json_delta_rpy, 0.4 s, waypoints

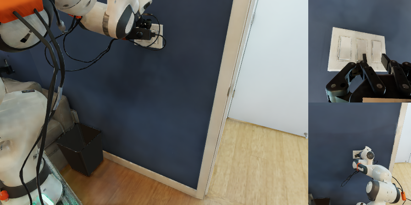R 639 157 428, 67 47 -57, -58 82 -1, 41. Camera 21 -540 636, 59 58 -55, 70 -72 -1

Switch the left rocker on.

{"arm": {"position": {"x": -21.7, "y": -29.4, "z": 18.0}, "rotation": {"roll": 0.3, "pitch": 0.4, "yaw": 1.3}, "grip": 1.00}}
